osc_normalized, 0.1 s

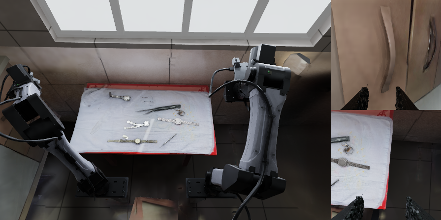R 272 -270 314, 44 2 -90, 3 -100 0, 43. L 363 646 147, 16 78 -61, -1 -62 -79, 29. Camera -117 -25 856, 51 -1 -86, 0 -100 1

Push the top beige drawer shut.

[0.000, 0.000, 0.000, 0.000, 0.000, 0.000, 0.07, -0.006, -0.001, -0.005, -0.001, 0.004, 0.003, 0.36]
